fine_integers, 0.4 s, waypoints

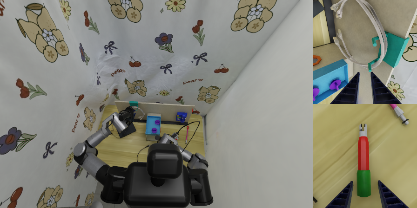R 345 -125 42, 29 -30 -91, -71 -71 1, 44. L 517 182 304, 65 -20 -73, 75 7 65, 22. Camera -82 22 1413, 52 -1 -85, 2 -100 2
34490,-12501,4216,26956,-11156,5769,4368,51736,18207,30354,17256,17219,4508,2154

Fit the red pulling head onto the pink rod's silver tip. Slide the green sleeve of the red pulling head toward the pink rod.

37586,-16963,5379,28283,-9656,4145,4362,47023,13237,27017,16515,18775,2857,4442
